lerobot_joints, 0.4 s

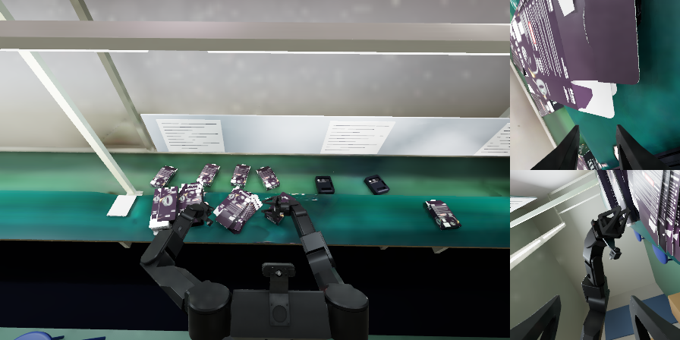R joints -40 4 21 -51 -113 -21 73, 541 23 161, 4 100 0, -40 2 -91, 59. L joints 47 -46 -60 61 -52 -21 38, 562 326 72, 47 -51 -72, -48 54 -69, 31. Camera -100 66 1247, 64 0 -77, 1 -100 0
{"right_j1.pos": -39.9, "right_j2.pos": 3.8, "right_j3.pos": 21.4, "right_j4.pos": -51.3, "right_j5.pos": -113.2, "right_j6.pos": -21.3, "right_j7.pos": 72.8, "right_grip.pos": 59, "left_j1.pos": 47.5, "left_j2.pos": -45.7, "left_j3.pos": -59.6, "left_j4.pos": 60.8, "left_j5.pos": -51.6, "left_j6.pos": -21.4, "left_j7.pos": 38.0, "left_grip.pos": 31}

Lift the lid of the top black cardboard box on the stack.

{"right_j1.pos": -39.9, "right_j2.pos": 3.8, "right_j3.pos": 21.4, "right_j4.pos": -51.3, "right_j5.pos": -113.2, "right_j6.pos": -21.3, "right_j7.pos": 72.8, "right_grip.pos": 60, "left_j1.pos": 47.6, "left_j2.pos": -44.0, "left_j3.pos": -60.3, "left_j4.pos": 58.3, "left_j5.pos": -52.4, "left_j6.pos": -20.6, "left_j7.pos": 38.6, "left_grip.pos": 32}
